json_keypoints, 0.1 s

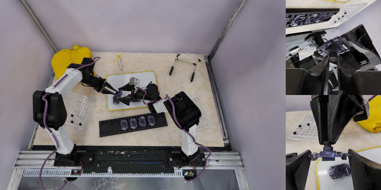R 331 70 150, 11 99 8, 99 -11 -1, 64. L 336 96 164, -6 -75 -66, 75 -47 46, 13. Camera -82 -48 931, 46 -2 -89, 0 -100 2
{"right": {"points": [317.4, -48.7, 139.9, 288.9, 74.8, 150.5, 372.7, 65.4, 149.6]}, "left": {"points": [343.2, 186.2, 243.1, 348.2, 88.7, 171.4, 323.5, 104.1, 156.3]}}

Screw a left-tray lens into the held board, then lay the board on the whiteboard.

{"right": {"points": [316.9, -47.0, 139.9, 307.1, 74.2, 150.1, 350.4, 69.9, 149.6]}, "left": {"points": [345.5, 180.7, 243.8, 340.7, 84.3, 171.8, 334.8, 97.2, 157.7]}}
